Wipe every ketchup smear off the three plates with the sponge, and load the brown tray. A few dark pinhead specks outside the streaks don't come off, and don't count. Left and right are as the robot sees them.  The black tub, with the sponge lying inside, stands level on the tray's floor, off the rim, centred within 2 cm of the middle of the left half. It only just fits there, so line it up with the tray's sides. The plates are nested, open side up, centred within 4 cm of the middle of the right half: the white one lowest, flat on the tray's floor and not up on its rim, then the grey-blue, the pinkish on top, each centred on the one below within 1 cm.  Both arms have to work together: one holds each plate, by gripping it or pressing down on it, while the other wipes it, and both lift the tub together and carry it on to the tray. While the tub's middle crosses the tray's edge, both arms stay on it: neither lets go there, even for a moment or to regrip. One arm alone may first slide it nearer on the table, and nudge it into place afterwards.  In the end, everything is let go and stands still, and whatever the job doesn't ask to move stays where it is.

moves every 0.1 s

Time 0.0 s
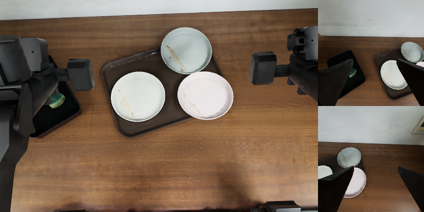C569 R563621323501564576600495504086 L437619317500561579600499501086

R491508501498498501460 L493508501498497500500
R482517503495495502460 L487516503497494499500
R466531505491491504460 L475531506494488498500
R456539506489488506476 L467540507493483498500
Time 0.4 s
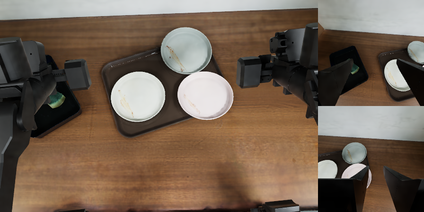C569 R554630324492571570599499513027 L430628318492566575599499512086

R450545507487487507500 L462547508491481498500
R451544507487487506500 L461547508491481497500
R451544507487487506500 L461546508491481497500
R450544507487487507500 L462547508491481497500
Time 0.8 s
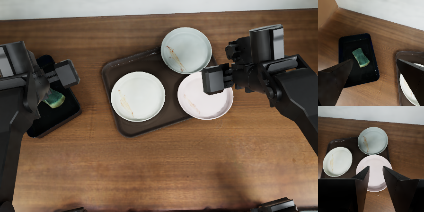C569 R534648326474581553595511529025 L415646321476575561593499538086

R451545507488488506500 L462547508491481498500
R451544507489489506500 L462546508491481498500
R452544510491491505500 L465542507492483498500
R453544512492492504500 L469538506493485498500
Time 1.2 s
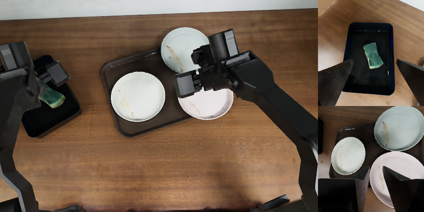C569 R515667329462585536589523540025 L401665323465583544580503559086

R457542513495495502500 L478527505495489499500
R459540514498497502500 L484518504497492499500
R471528511 L492507503499496500500
R481518508 L498502501
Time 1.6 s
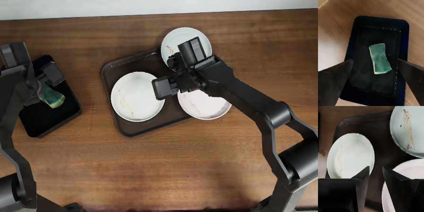C569 R501681333459586531587526543025 L396671324462585537575505566086

R492507504
R497502502
hold
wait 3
R497504503 L503508502500495499480
